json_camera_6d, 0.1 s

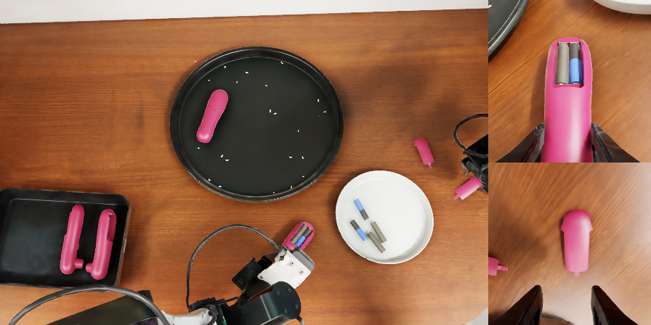R 434 30 900, 1 32 95, 55 79 -27, 33. L 67 184 887, 40 -39 83, 75 66 -5, 31. Camera 925, -3 -37 -93
{"right": {"position": [0.434, 0.030, 0.900], "rotation": [0.833, -0.526, 0.172, 0.553, 0.788, -0.271], "gripper": 0.033}, "left": {"position": [0.067, 0.184, 0.887], "rotation": [0.534, -0.638, -0.556, 0.746, 0.665, -0.047], "gripper": 0.031}}

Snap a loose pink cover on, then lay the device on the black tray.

{"right": {"position": [0.447, 0.031, 0.917], "rotation": [0.828, -0.536, 0.168, 0.560, 0.770, -0.306], "gripper": 0.037}, "left": {"position": [0.064, 0.185, 0.889], "rotation": [0.530, -0.646, -0.549, 0.753, 0.657, -0.046], "gripper": 0.017}}
